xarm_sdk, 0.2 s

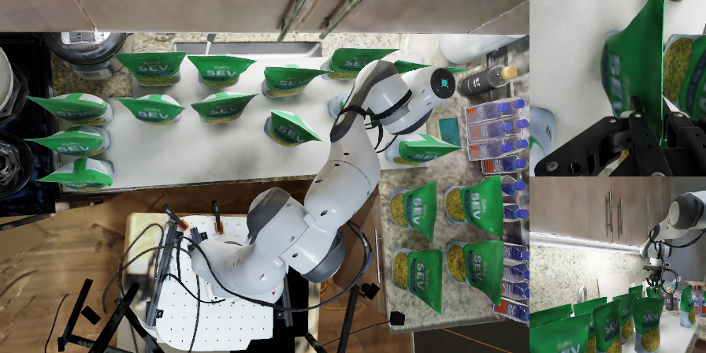R 497 -408 281, 12 4 -99, 96 25 12, 17. Camera 225 128 1520, 3 -17 -99, 0 -99 17
arm.set_servo_cartesian([496.7, -408.5, 281.4, 172.9, -0.3, 104.6])
arm.set_gripper_position(162)

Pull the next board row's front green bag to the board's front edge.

arm.set_servo_cartesian([494.1, -407.1, 287.6, 172.8, -0.1, 104.3])
arm.set_gripper_position(4)
